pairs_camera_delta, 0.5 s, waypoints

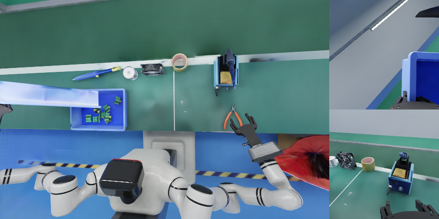R 341 43 709, -20 -76 62, 92 -37 -15, 62. L -616 -60 586, 24 -97 3, 79 21 58, 5. Camera 933, -16 3 -99

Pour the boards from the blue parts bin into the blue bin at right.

L: position x=-6 y=+61 z=+5 rotation rx=+11.6 ry=+1.8 rz=-1.8 grip=-5
